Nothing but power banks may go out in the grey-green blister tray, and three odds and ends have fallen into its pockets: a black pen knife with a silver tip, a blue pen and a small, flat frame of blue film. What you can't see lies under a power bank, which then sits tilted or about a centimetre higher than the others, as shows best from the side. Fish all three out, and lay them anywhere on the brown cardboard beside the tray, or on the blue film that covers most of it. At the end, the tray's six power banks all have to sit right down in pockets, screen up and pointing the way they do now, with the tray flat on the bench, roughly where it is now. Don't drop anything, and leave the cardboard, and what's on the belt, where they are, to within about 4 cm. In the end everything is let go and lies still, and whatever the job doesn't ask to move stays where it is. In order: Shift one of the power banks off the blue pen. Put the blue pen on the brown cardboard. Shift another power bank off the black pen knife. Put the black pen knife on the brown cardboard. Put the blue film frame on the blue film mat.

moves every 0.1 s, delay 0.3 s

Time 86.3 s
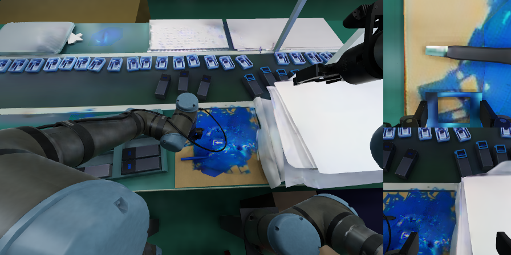C562 R583583331497587550600499507088 L498686329500600500600500509063

L500488500
L500472500500500500514
L499461501500500500514
L495448501501500500513
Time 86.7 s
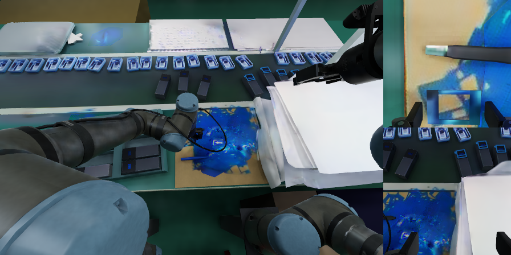C562 R583583331497587550600499507088 L498685329500600500600500509074

L490443501
L483440500
L479440500
L478447500
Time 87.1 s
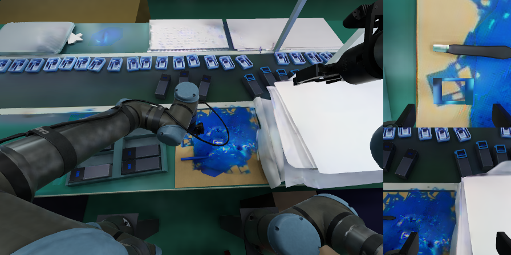C562 R583583331497587550600499507088 L496668329500600500600500509088

L480453501
L486468501
L490478501
L495490500
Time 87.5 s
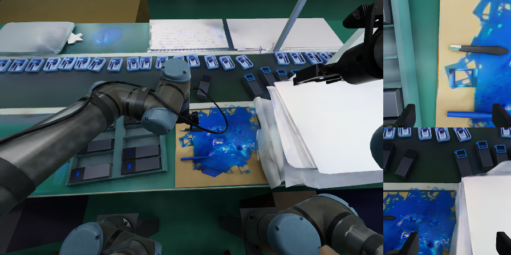C562 R583583331497587550600499507088 L489648329500600500600500509088

L497495500
hold
hold
hold
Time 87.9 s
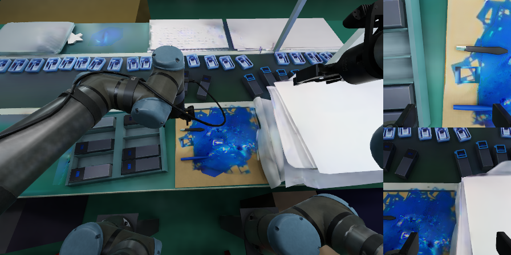C562 R583583331497587550600499507088 L487643329500600500600500509088

hold
hold
hold
hold
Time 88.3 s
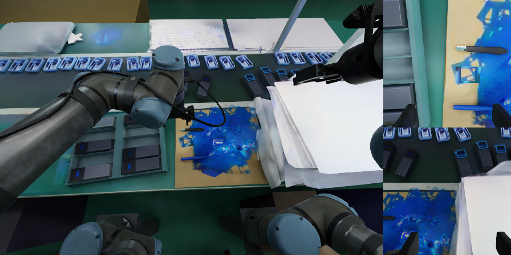C562 R583583331497587550600499507088 L487643329500600500600500509088

hold
hold
hold
hold
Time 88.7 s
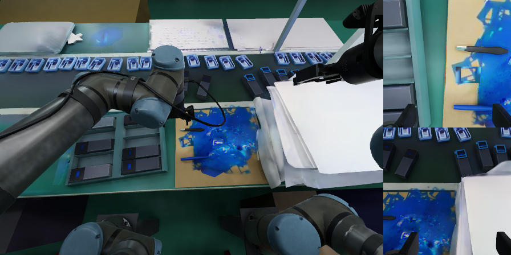C562 R583583331497587550600499507088 L486643329500600500600500509088

hold
hold
hold
hold
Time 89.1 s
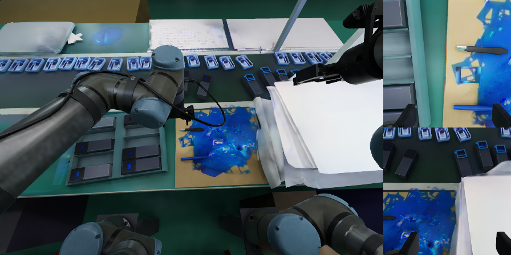C562 R583583331497587550600499507088 L486643329500600500600500509088

done
